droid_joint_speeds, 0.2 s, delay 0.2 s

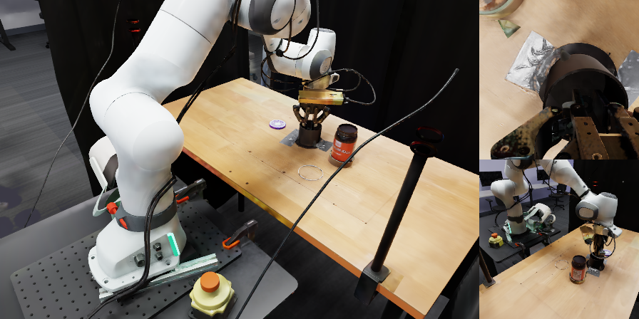R joints -1 41 13 -97 -11 137 -30, 663 118 52, -1 1 -100, -72 70 1, 19. Camera -192 -560 674, 50 64 -58, 78 -62 0

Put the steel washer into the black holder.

[-0.01, -0.01, 0.01, -0.01, -0.01, 0.00, 0.01, 1.00]
